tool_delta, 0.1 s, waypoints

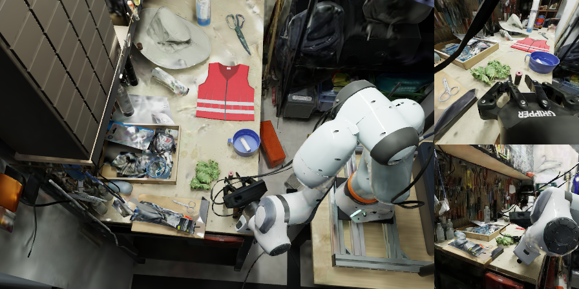R 53 1217 489, -39 40 83, 90 -2 43, 41. Camera 1265, 0 89 46, 100 0 0

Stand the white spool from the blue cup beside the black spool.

R533518488502474501499
